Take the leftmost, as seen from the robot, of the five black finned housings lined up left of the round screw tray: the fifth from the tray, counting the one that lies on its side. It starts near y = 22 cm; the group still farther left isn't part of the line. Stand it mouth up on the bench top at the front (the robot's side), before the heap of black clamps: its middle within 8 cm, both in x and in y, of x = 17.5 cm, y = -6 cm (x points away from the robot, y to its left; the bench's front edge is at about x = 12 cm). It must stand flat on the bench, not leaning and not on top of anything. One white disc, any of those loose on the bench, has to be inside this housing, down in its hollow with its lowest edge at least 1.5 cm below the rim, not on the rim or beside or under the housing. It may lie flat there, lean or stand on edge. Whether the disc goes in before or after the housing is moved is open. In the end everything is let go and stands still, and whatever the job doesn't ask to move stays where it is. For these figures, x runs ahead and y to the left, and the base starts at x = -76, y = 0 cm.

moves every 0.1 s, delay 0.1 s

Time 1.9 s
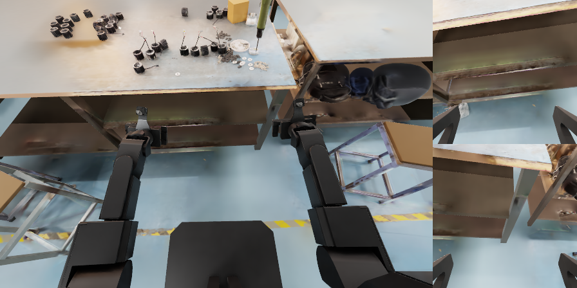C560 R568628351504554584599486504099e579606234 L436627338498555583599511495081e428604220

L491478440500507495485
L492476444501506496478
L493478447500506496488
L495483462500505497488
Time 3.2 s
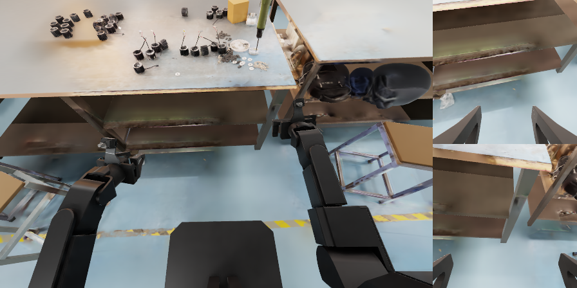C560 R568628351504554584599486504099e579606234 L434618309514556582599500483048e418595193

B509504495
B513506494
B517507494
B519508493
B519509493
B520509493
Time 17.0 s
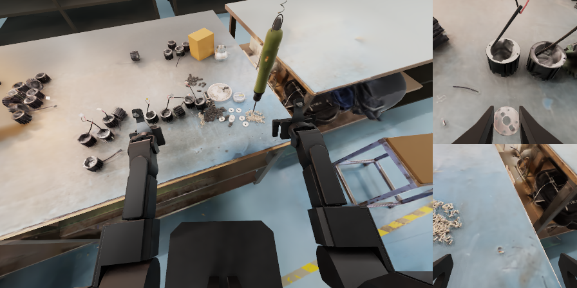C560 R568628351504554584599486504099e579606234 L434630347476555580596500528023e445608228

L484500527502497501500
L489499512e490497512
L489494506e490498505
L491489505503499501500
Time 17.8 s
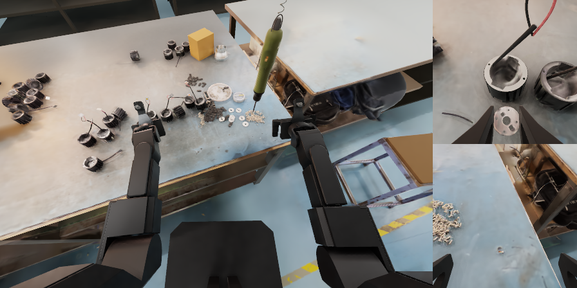C560 R568628351504554584599486504099e579606234 L431632353473555579595501531023e444607237

L498494501
L499494501
L499496501
L499498500
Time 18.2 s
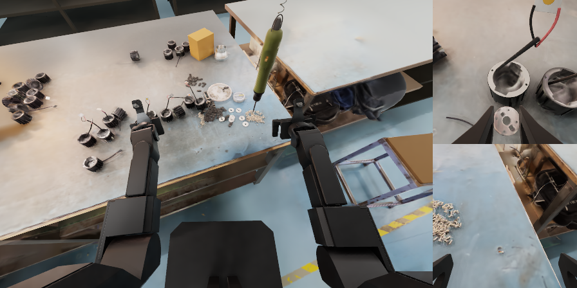C560 R568628351504554584599486504099e579606234 L431631353473554580595501532023e443607238

hold
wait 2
L499499508
L498498516
L497499522
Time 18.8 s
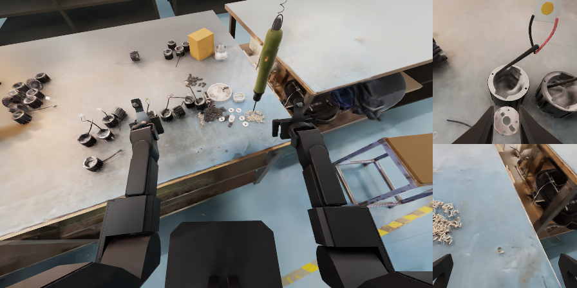C560 R568628351504554584599486504099e579606234 L430628356473552581595500532023e443606240

L496506521499501499500
L497513514
L495515509497500500500
L497514504497500500500
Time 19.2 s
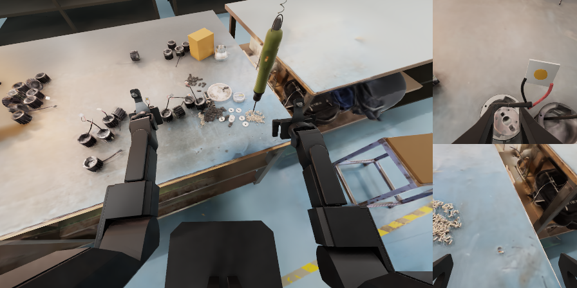C560 R568628351504554584599486504099e579606234 L429627364474551582595499531023e442605246

L498512500497500500500
L499510498
L499509497
L499509497
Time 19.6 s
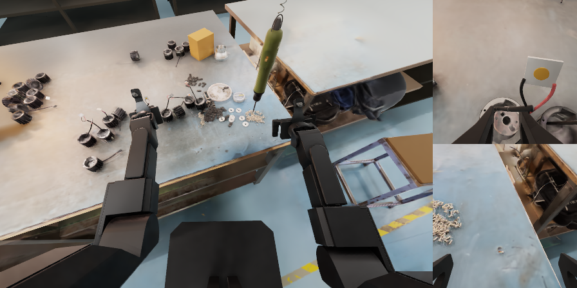C560 R568628351504554584599486504099e579606234 L429628364474552582595500531023e441604248

L499509498
L499507498
L499504498
hold
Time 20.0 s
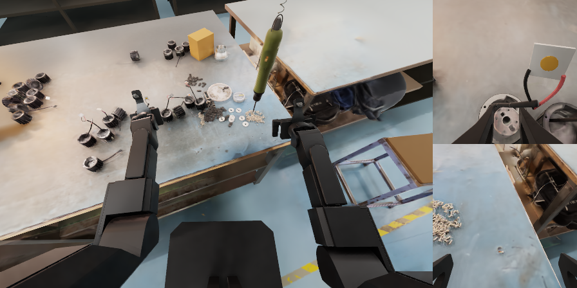C560 R568628351504554584599486504099e579606234 L429630364474553581595500531023e441604248

hold
L500501499500500500515
L500501499500500500515
L500501499499500500511
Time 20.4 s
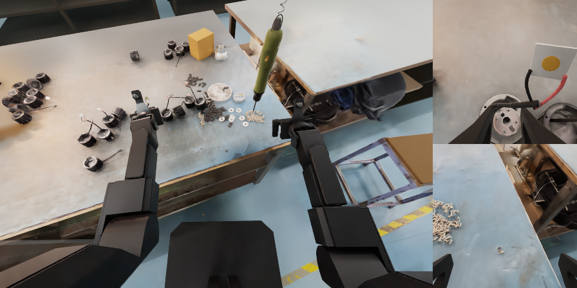C560 R568628351504554584599486504099e579606234 L428630364474553581595500531036e441604248

hold
hold
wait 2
L500500500500506500506
L500500499500512500506
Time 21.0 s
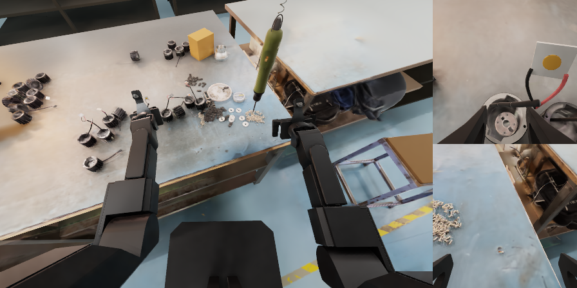C560 R568628351504554584599486504099e579606234 L430630365479553582597499525040e437603247

L494499498500518501511
L494499497500523501509
L495503494500524502514
L496505494499524502509
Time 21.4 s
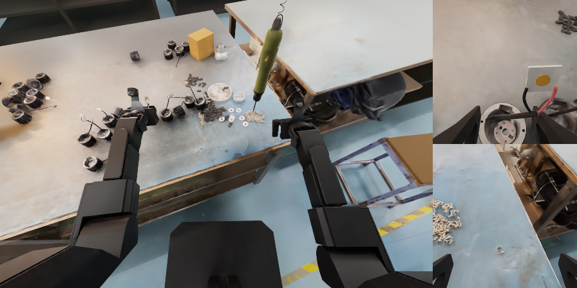C560 R568628351504554584599486504099e579606234 L428626365503550586600499497053e426600246

L498510494497524501513
L496508496498523501509
L494504500499519501511
L495498504499516501507
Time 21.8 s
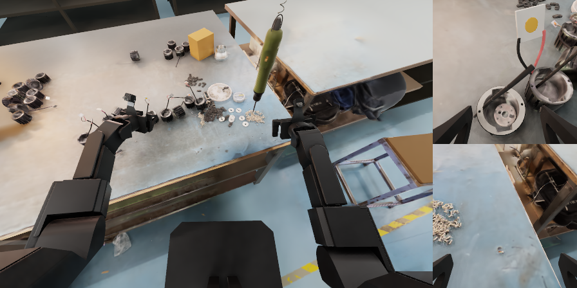C560 R568628351504554584599486504099e579606234 L428630361531553579593500464067e412594247

L499499504499508500500
L500502503
L505502501
L506501501
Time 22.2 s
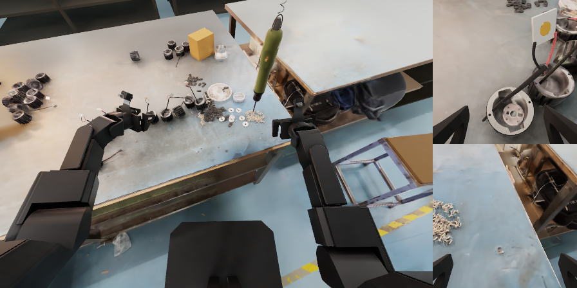C560 R568628351504554584599486504099e579606234 L427630362536553576590500457071e408590250

L506501501
L504500501
L502499501
L502498501
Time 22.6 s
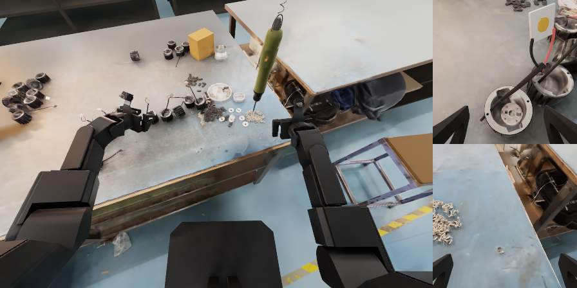C560 R568628351504554584599486504099e579606234 L427630362536553576590500457071e408590250

L501498501
L501498501
L501498501
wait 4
L502503502
L503507503
L503512503500501501500
L504516502
L504514500
